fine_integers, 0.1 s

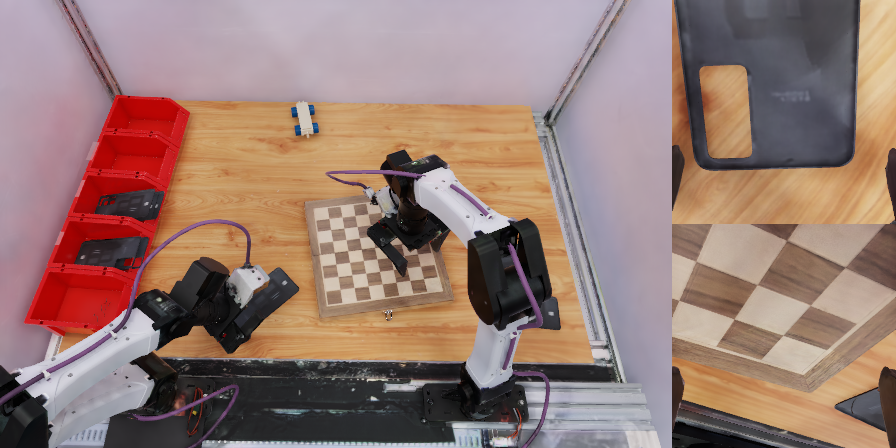R 278 -200 81, -4 -3 -100, 62 -79 0, 91. L 151 179 30, 34 -40 -85, -75 -66 1, 91. Camera -157 -26 992, 49 0 -87, 2 -100 1
27823,-20004,8071,29510,10156,-783,9129,15128,17898,2954,25636,-11559,7228,9080

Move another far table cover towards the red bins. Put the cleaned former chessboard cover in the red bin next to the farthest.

28831,-23750,8775,28086,12890,-49,9157,16223,17368,2535,26040,-11329,7457,9195
